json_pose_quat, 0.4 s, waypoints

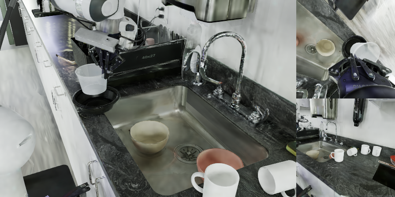R 369 376 294, -10 14 -99, -62 76 17, 4. Camera 86 -514 727, 39 77 -50, 89 -45 0
{"arm": {"position": [0.369, 0.376, 0.294], "rotation": [0.022, 0.334, -0.939, -0.082], "gripper": 0.004}}

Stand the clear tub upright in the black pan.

{"arm": {"position": [0.373, 0.382, 0.279], "rotation": [0.024, 0.333, -0.940, -0.074], "gripper": 0.000}}
